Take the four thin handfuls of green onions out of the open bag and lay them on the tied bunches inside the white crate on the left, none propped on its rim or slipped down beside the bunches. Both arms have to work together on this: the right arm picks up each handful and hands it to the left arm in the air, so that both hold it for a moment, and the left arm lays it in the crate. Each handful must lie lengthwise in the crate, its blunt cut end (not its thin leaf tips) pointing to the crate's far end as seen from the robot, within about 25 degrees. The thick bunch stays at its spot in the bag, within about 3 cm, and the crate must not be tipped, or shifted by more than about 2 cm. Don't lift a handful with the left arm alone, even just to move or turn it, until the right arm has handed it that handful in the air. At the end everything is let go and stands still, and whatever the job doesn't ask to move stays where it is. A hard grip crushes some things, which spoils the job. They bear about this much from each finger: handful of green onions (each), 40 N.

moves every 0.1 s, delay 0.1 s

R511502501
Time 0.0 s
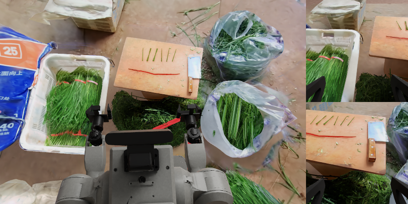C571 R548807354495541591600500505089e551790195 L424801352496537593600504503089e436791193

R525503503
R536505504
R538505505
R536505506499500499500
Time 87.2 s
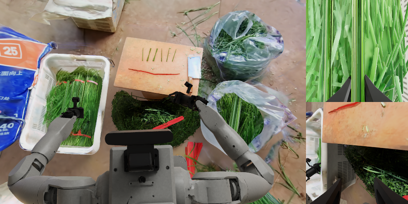C571 R526814369438564545570571496044e617773252 L373871366503587549600500493016e359764249

L501507502e507508500
L502508501e508508500
L503508500
L501506500
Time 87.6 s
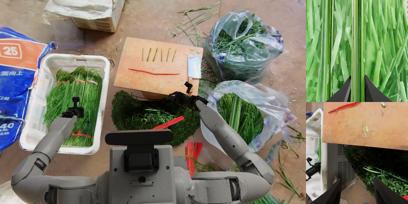C571 R526814369438564545570571496044e617773252 L373873367503587550600500493016e361766249

L501503500500500500519
L501501500500500500519
L500501499500500500512
L498501499
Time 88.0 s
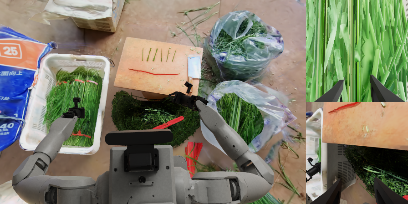C571 R526814369438564545570571496044e617773252 L374874367504586550600499493033e361767250

hold
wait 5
L500489500
L500478500
L501469500
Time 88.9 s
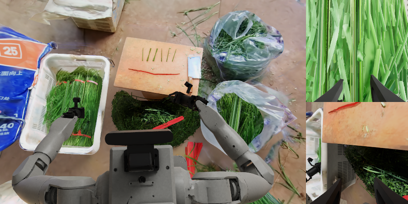C571 R526814369438564545570571496044e617773252 L374873367503587550600500493034e360766249

L497466500
L498466497
L500468494
L500469491
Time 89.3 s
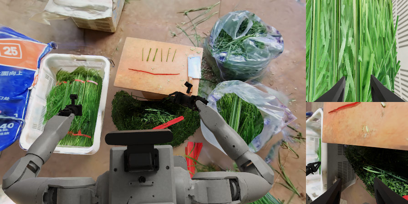C571 R526814369438564545570571496044e617773252 L373859367503586551600500494034e354759246

L499468491
L499468491e486482487
L499468491e487482488
L501470488
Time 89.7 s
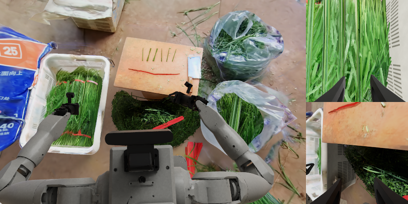C571 R526814369438564545570571496044e617773252 L372845365503586551600500494034e349751242

L502472486
L500475489
L499476493
L500487495
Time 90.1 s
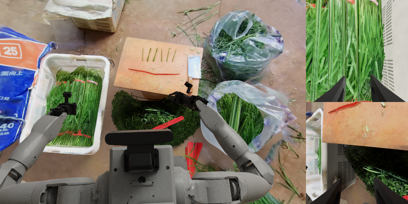C571 R526814369438564545570571496044e617773252 L372834362503586550600500494034e344744239

L501497496
L501502497
L502502497
L502501498
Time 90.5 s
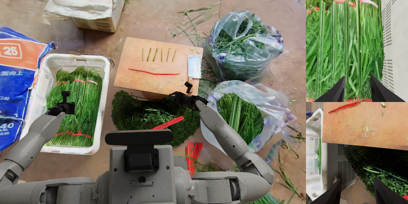C571 R526814369438564545570571496044e617773252 L372831361503586551600501493034e342740238

hold
hold
hold
hold
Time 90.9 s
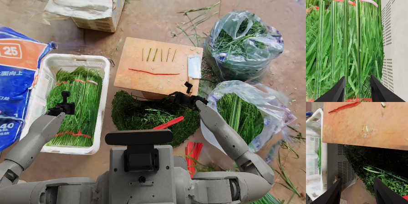C571 R526814369438564545570571496044e617773252 L372832361503586550600500493034e342741238

hold
hold
hold
hold
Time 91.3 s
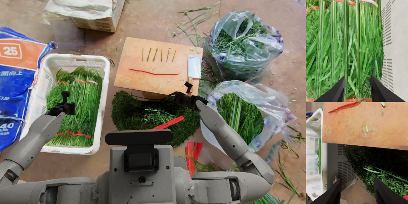C571 R526814369438564545570571496044e617773252 L372832361503586550600500493034e342741238

hold
hold
hold
hold
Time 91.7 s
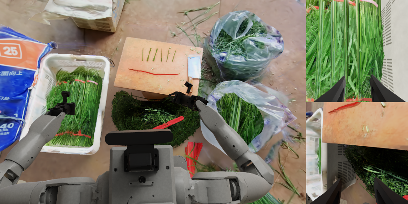C571 R526814369438564545570571496044e617773252 L372832361503586550600500493034e342741238

done
